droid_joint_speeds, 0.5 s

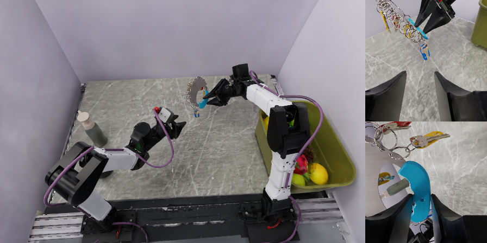R joints 8 115 90 -25 -33 56, 475 -121 157, 46 61 -65, -36 -53 -76, 27. L joints -35 93 34 60 12 0, 348 15 184, 68 -74 2, -74 -68 1, 44. Camera -141 19 881, 57 -2 -82, -6 -100 -2

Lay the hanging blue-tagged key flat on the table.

[-0.02, 0.00, 0.00, 0.04, -0.04, 0.04, 1.00, -0.02, 0.30, 0.09, 0.30, -0.02, -0.01, 0.49]
